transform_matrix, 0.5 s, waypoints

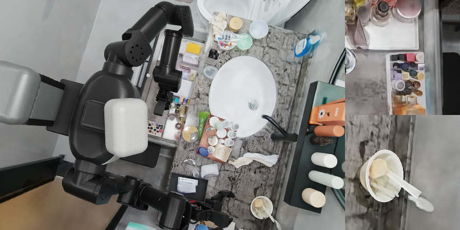R 596 -244 556, 82 9 -56, 13 -99 2, 92. L 148 134 288, 0 -34 -94, -100 3 -1, 11. Camera 234 12 1630, -2 7 -100, 97 26 0
right matrix: 0.553 0.129 0.823 0.596 0.091 -0.991 0.095 -0.244 0.828 0.022 -0.560 0.556; gripper: 0.092
left matrix: -0.031 -1.000 0.004 0.148 -0.939 0.027 -0.342 0.134 0.342 -0.014 -0.940 0.288; gripper: 0.011

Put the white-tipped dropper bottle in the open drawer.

left matrix: -0.005 -1.000 -0.010 0.070 -0.941 0.008 -0.338 0.154 0.338 0.008 -0.941 0.154; gripper: 0.000
